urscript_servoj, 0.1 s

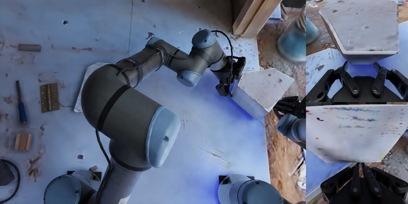R joints -125 -117 -140 -6 141 -81, 370 -470 6, 51 59 -62, 75 -66 -1, 12. L joints -121 -130 -92 -43 51 81, 428 -309 31, -28 -58 -77, -91 42 1, 86. Camera 74 16 973, 29 2 -96, 3 -100 -1
servoj([-2.1815, -2.0426, -2.4463, -0.0989, 2.4686, -1.4213]) # right
rq_move(221) # right
servoj([-2.1099, -2.2725, -1.6010, -0.7589, 0.8824, 1.4204]) # left
rq_move(5) # left

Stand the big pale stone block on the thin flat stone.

servoj([-2.1741, -2.0459, -2.4373, -0.0915, 2.4764, -1.4103]) # right
rq_move(220) # right
servoj([-2.1079, -2.2759, -1.5869, -0.7649, 0.8749, 1.4258]) # left
rq_move(32) # left
